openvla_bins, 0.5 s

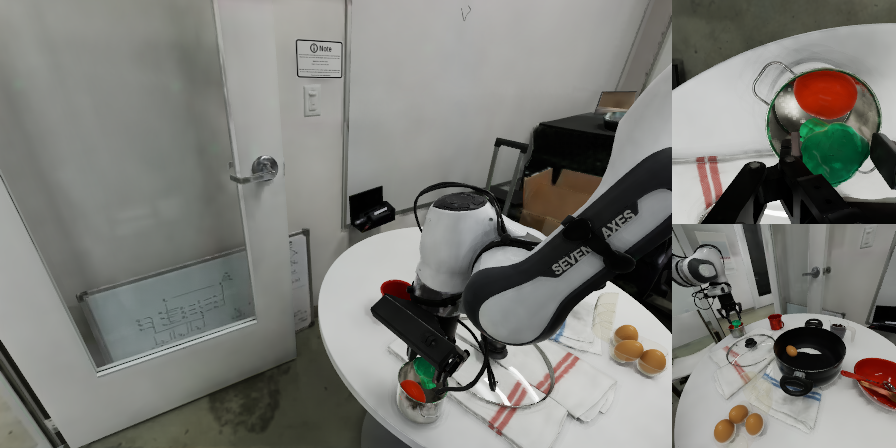R 166 266 610, -2 88 48, -61 -39 69, 51. Camera 612, 1 -89 -46

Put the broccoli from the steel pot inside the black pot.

128 119 123 128 128 128 33
